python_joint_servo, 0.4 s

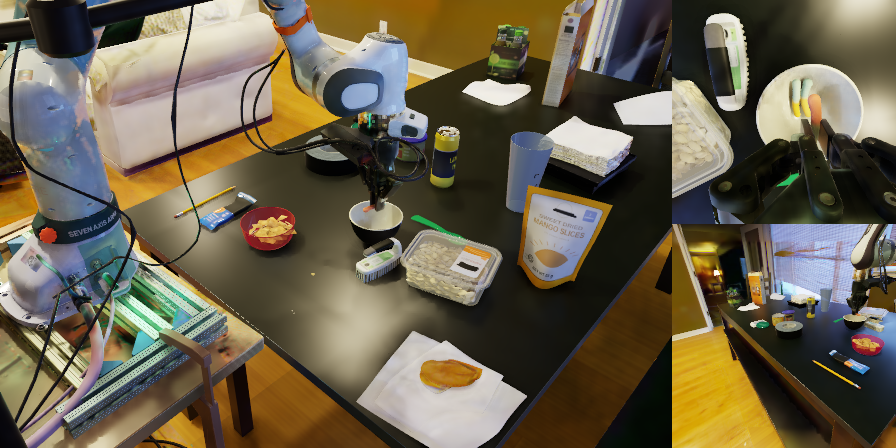R joints -31 27 4 -126 -4 154 -5, 494 -244 95, 1 0 -100, 31 95 0, 12. Camera -312 -816 716, 63 53 -57, 65 -76 0
arm.servo_j([-0.538, 0.466, 0.072, -2.205, -0.070, 2.689, -0.092])
arm.gripper.move(0.012)

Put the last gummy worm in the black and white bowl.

arm.servo_j([-0.530, 0.581, 0.061, -2.157, -0.081, 2.755, -0.085])
arm.gripper.move(0.000)
